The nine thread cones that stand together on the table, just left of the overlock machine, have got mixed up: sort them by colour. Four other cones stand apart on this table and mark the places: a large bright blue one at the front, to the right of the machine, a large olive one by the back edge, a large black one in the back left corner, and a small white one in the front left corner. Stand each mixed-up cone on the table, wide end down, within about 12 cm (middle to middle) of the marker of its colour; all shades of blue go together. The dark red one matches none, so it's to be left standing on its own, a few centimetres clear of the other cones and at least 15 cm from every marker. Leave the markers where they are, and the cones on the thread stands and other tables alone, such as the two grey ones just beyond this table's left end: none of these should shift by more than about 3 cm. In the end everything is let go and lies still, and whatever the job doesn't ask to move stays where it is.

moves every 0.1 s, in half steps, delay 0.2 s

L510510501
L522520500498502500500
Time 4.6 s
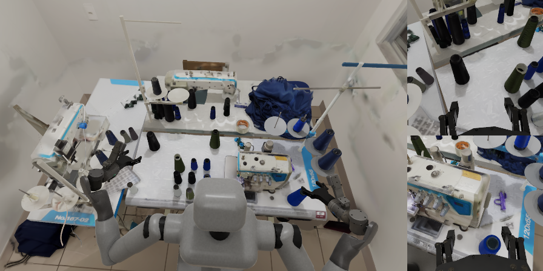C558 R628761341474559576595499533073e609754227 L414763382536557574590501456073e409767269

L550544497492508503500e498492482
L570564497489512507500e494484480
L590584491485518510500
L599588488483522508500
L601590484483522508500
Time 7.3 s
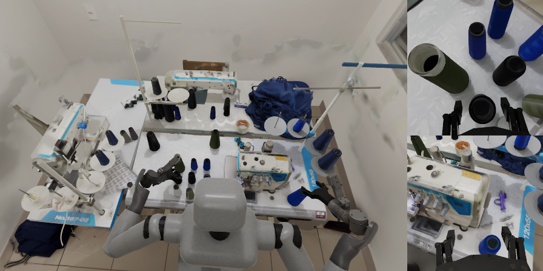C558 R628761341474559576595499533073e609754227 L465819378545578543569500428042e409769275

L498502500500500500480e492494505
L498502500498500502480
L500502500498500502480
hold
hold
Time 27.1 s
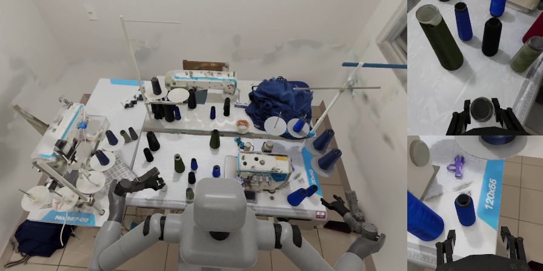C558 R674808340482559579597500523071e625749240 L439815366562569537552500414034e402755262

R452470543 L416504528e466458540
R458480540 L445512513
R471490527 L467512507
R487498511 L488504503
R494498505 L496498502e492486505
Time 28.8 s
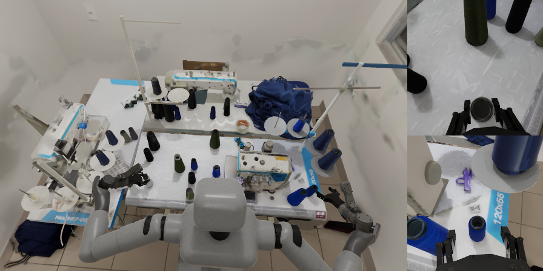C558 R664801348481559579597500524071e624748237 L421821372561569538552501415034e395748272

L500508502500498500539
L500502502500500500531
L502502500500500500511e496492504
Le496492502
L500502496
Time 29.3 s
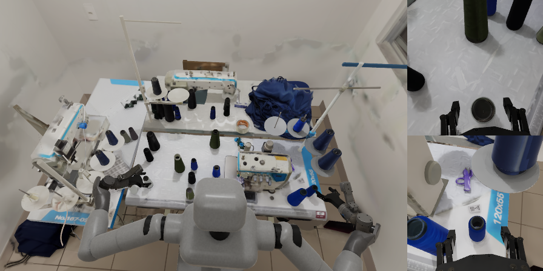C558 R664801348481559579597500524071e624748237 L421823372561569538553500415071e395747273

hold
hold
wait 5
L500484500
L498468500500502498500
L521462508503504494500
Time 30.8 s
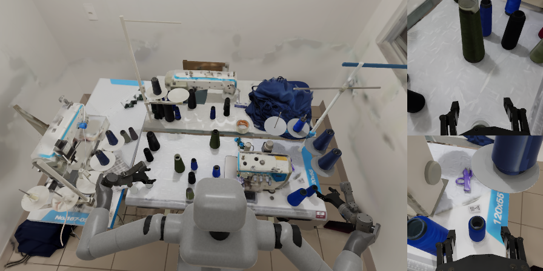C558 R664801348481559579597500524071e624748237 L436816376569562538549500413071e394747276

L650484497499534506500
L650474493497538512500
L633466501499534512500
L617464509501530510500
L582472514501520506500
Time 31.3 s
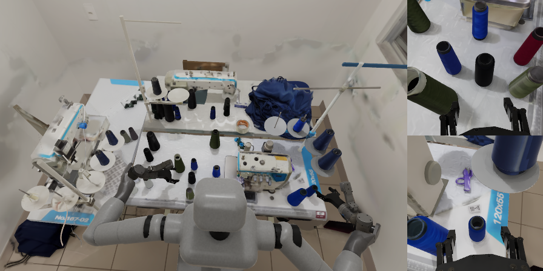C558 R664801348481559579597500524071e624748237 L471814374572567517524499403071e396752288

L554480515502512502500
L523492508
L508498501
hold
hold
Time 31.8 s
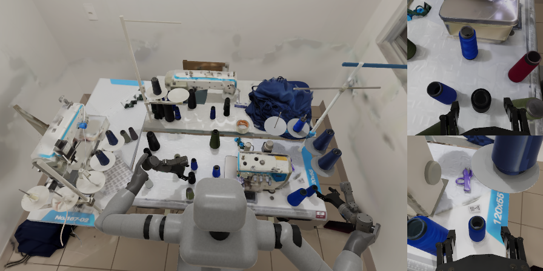C558 R664801348481559579597500524071e624748237 L483810376571569510514500401071e401758298

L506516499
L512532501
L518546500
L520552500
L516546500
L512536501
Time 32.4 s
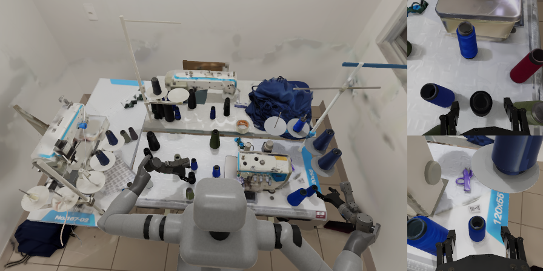C558 R664801348481559579597500524071e624748237 L486818376571569510513500401071e403761298

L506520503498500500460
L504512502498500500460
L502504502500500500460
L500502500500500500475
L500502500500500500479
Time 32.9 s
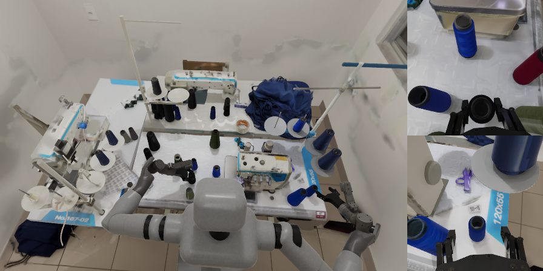C558 R664801348481559579597500524071e624748237 L488823377571569509513499401037e405764299

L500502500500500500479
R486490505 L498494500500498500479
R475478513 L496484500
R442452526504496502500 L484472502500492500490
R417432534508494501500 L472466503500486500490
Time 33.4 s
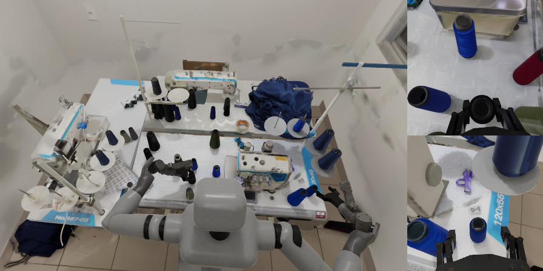C558 R662799349481559579597500523071e623749236 L488822376571569510514499401037e404763297

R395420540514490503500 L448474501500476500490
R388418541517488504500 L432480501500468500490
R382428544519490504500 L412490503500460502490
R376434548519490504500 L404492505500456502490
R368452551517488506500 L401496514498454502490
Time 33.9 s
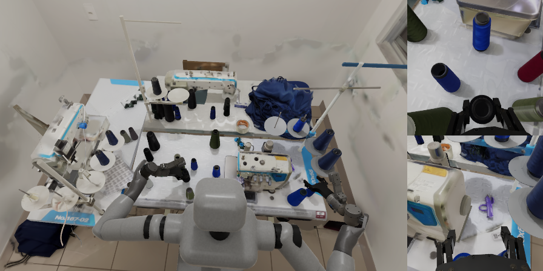C558 R638780360475548584596499529071e619752234 L475815378568568527538499407037e399757288

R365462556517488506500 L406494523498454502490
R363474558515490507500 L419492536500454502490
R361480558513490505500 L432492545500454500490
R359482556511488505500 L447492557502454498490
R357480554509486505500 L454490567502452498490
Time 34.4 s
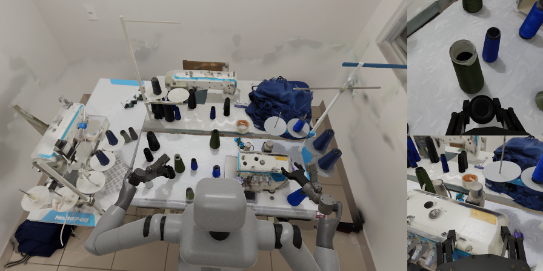C558 R606772374467536587593499536071e616760238 L452815386550570551572499431037e400757277

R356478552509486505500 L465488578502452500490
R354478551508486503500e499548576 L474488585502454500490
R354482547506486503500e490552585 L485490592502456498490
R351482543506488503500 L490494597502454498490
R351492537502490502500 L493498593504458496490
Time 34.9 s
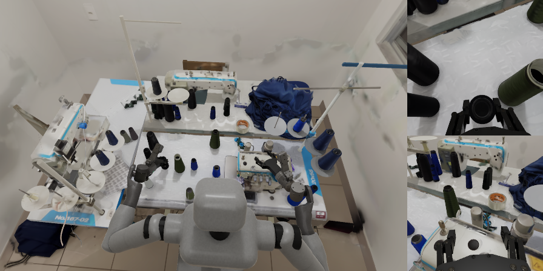C558 R572768387458529586590500545071e615770254 L442814405523571567594501467037e412771283

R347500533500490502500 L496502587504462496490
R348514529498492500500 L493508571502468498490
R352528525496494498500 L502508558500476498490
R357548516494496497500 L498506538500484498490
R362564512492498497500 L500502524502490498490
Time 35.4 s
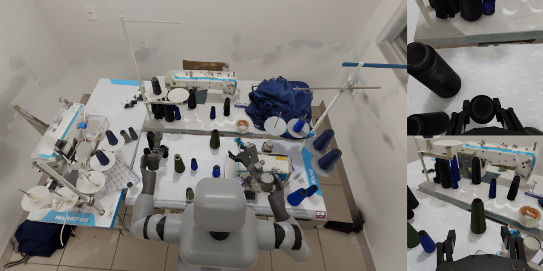C558 R537771395454530584588499548071e604781274 L439816424500570572600500499037e430784298

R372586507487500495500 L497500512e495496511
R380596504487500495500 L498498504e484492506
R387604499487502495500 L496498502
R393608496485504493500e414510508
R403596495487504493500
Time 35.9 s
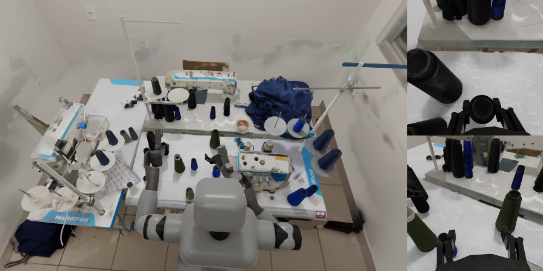C558 R508791398458539582589499546071e584788284 L439817426498569572600499503037e433784302

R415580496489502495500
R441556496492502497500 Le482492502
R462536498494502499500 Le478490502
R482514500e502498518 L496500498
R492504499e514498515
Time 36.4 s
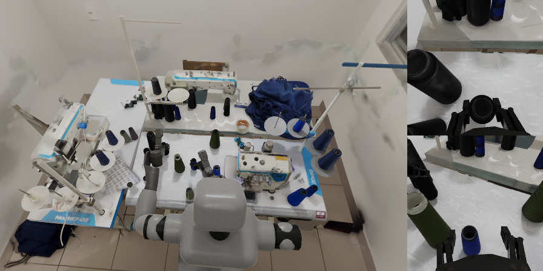C558 R490809398462548579590500543071e570789286 L439816427498569572600500503037e432783302

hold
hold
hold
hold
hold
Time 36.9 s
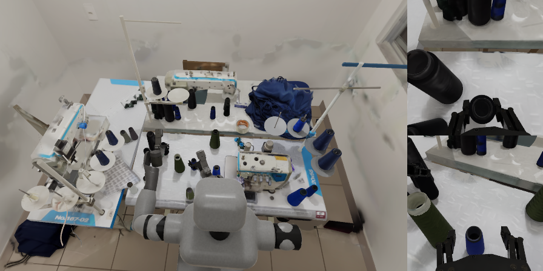C558 R489809398462548579590500543071e570788288 L439816427498569572600499503037e430783302

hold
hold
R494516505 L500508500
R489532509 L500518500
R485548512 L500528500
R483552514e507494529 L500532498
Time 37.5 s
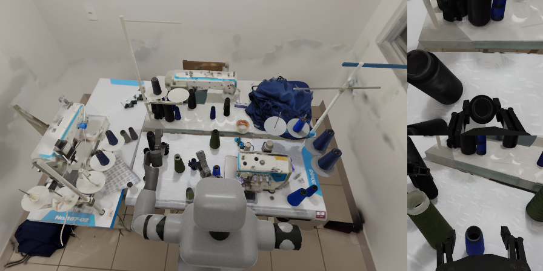C558 R489812399462548579590500543071e570788289 L439817427498569573600499503037e430783302

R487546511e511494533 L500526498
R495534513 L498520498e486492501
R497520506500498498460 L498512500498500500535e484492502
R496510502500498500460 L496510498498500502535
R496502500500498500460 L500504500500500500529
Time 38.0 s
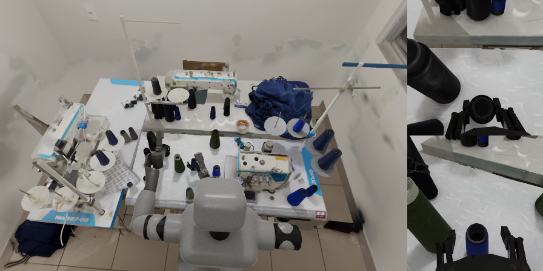C558 R486822401462549579590499543059e571787294 L439823427498569572600499503042e429782301

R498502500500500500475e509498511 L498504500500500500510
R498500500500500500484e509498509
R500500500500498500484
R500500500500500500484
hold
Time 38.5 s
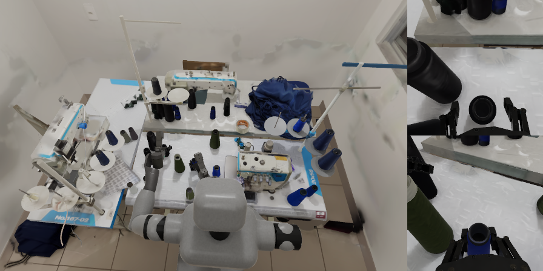C558 R486822402462548579590500544032e571787295 L439823427498569572600499503071e428782302

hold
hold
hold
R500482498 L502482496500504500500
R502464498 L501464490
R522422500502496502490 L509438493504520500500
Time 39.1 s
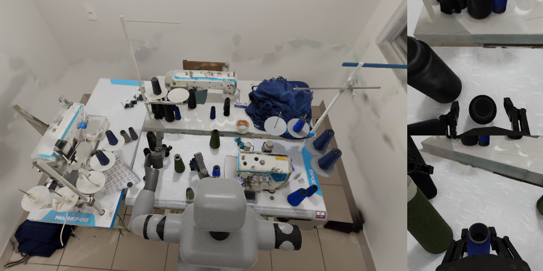C558 R486822401462549579590499544032e573787295 L439823426499570572600500502071e426781301

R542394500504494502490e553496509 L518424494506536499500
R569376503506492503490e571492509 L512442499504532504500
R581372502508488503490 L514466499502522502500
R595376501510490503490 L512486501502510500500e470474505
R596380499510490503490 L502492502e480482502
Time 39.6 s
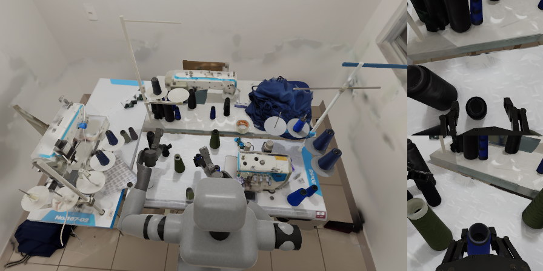C558 R497798400455547576587501550032e584785296 L443810425515568572598499480071e417775301

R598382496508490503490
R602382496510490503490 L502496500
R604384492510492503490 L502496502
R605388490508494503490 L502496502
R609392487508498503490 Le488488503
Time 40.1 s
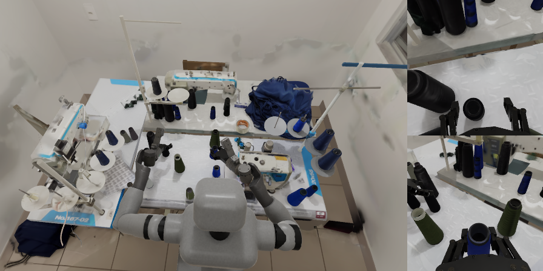C558 R520771397446541574581501559032e604779295 L443809425515568572598500480071e413772301

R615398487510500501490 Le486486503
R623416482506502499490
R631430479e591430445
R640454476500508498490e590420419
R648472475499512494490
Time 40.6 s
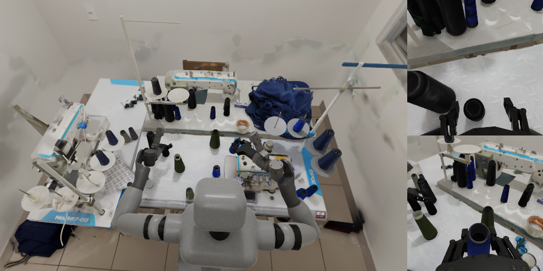C558 R548748392443536574579501561032e622768286 L443809425515567572598500480071e412770302

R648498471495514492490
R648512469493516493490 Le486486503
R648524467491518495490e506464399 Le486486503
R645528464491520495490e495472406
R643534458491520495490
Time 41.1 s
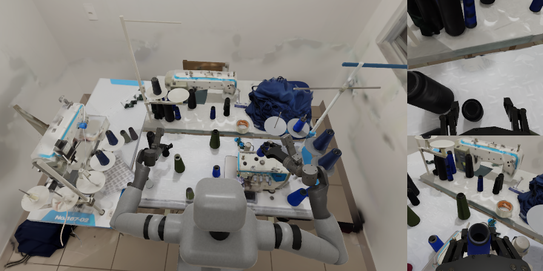C558 R583745384452540578585500552032e632755265 L444809425515567572598500480071e411769302

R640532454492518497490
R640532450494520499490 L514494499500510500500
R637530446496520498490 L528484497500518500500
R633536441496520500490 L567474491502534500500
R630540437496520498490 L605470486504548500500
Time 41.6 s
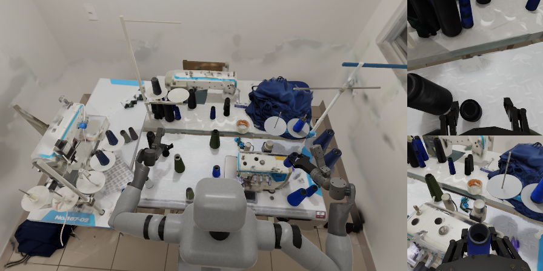C558 R618753373466546582592499538032e627752246 L446808425520567571596499473071e409767303

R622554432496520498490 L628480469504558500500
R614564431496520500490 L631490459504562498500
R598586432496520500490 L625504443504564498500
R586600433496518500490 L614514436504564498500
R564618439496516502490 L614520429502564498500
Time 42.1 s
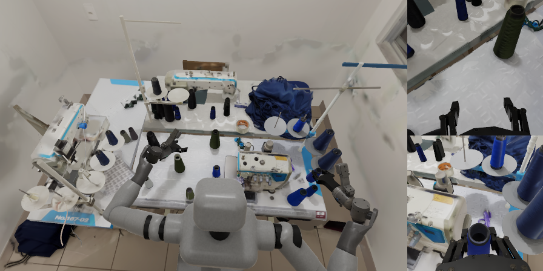C558 R647767357481549585597498522032e619752234 L478803416555564554571499429071e406761310

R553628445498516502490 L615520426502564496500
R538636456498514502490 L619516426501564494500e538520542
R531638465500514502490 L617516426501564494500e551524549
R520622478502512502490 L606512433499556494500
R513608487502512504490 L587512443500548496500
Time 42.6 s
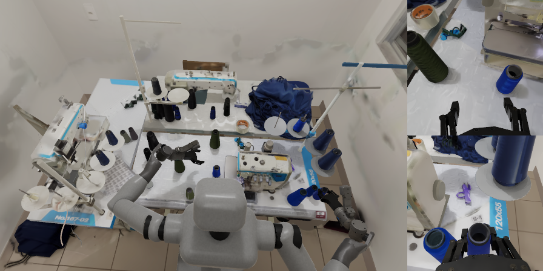C558 R660798344492550587600498510032e610757230 L508808396578560515519500402071e411760319

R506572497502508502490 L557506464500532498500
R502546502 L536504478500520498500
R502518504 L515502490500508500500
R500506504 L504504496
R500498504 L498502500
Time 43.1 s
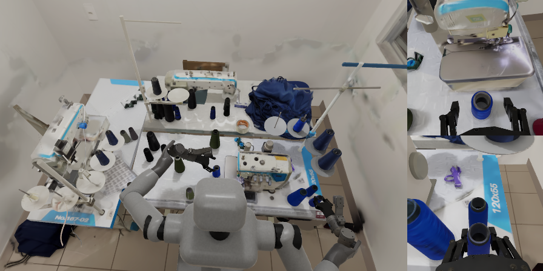C558 R662816342497549587600500504032e607762232 L522809387581559494493499400071e420763327

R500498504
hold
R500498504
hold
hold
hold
